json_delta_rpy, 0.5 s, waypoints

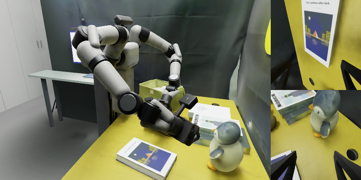R 450 -397 230, 50 65 -57, 80 -60 2, 59. L 303 -197 140, -14 -73 -67, 12 66 -74, 80. Base. Camera 443 -926 567, -32 88 -34, 94 34 0

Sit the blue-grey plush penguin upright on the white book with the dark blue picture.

{"right": {"position": {"x": 61.8, "y": 35.0, "z": -86.0}, "rotation": {"roll": 5.6, "pitch": -2.7, "yaw": -5.0}}, "left": {"position": {"x": 11.6, "y": 97.7, "z": 64.0}, "rotation": {"roll": 0.0, "pitch": -0.7, "yaw": 1.2}}, "base": {"forward": 0.0, "left": 0.0, "turn_left": 0.2}}
